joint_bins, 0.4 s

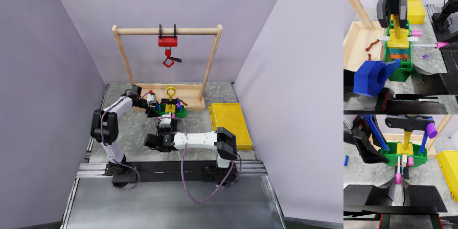R joints 79 101 76 -41 72 62, 215 31 199, 96 -4 -28, -3 -100 4, 16. L joints -14 104 73 -34 68 61, 342 79 167, -5 -94 -34, -100 5 1, 70. Camera -184 0 968, 53 -1 -85, -1 -100 0

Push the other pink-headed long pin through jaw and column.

128 129 131 123 128 133 0 128 128 128 128 128 128 83
